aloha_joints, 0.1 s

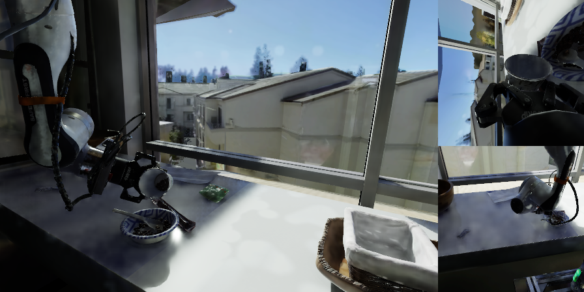R joints 7 18 18 -146 -104 110 58, 501 21 102, 65 -67 -36, -41 10 -91, 78. Camera 5 -468 374, 84 49 -22, 51 -86 2
[0.131, 0.307, 0.314, -2.542, -1.809, 1.927, 1.005, 0.89]

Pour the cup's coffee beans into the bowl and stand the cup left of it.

[0.104, 0.278, 0.313, -2.575, -1.833, 1.951, 1.253, 0.89]
